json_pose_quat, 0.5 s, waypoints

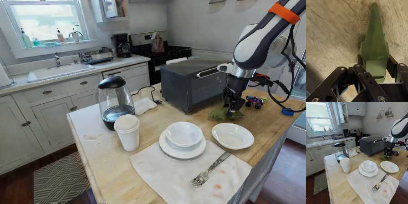R 547 -115 41, 8 11 -99, -78 62 0, 42. Camera 297 481 413, 71 -53 -47, -62 -78 -7
{"arm": {"position": [0.547, -0.115, 0.041], "rotation": [0.062, -0.433, 0.899, 0.031], "gripper": 0.042}}

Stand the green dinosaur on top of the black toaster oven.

{"arm": {"position": [0.545, -0.114, 0.045], "rotation": [0.061, -0.434, 0.899, 0.031], "gripper": 0.001}}
